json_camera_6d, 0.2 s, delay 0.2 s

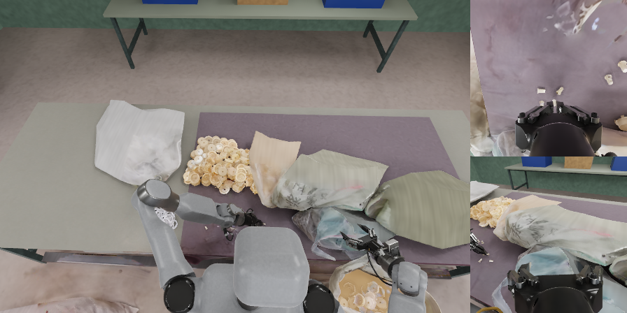R 496 312 1135, -28 -30 91, 93 -31 18, 88. L 145 351 1357, 64 31 70, -30 -74 61, 5. Camera 1350, -1 -55 -84
{"right": {"position": [0.496, 0.312, 1.135], "rotation": [-0.227, -0.904, -0.361, 0.934, -0.307, 0.184], "gripper": 0.088}, "left": {"position": [0.145, 0.351, 1.357], "rotation": [-0.705, 0.598, 0.381, -0.298, -0.737, 0.606], "gripper": 0.005}}

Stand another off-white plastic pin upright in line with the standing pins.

{"right": {"position": [0.496, 0.312, 1.135], "rotation": [-0.227, -0.904, -0.361, 0.934, -0.307, 0.184], "gripper": 0.088}, "left": {"position": [0.108, 0.325, 1.352], "rotation": [-0.373, 0.913, -0.165, -0.620, -0.112, 0.777], "gripper": 0.001}}
